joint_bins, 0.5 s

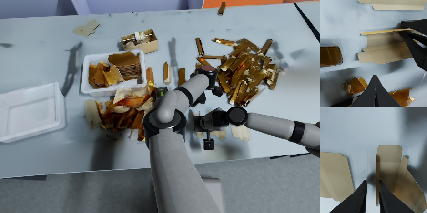R joints -45 21 -74 -92 -64 -22 -71, 401 20 16, 21 -8 -97, -2 100 -8, 16. L joints -62 12 -72 -60 -3 38 -80, 479 70 76, -30 0 -95, -95 0 30, 0. Camera 147 223 757, 43 0 -90, 0 -100 0

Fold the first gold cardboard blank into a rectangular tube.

113 105 131 134 150 127 84 58 128 128 128 128 128 128 128 0
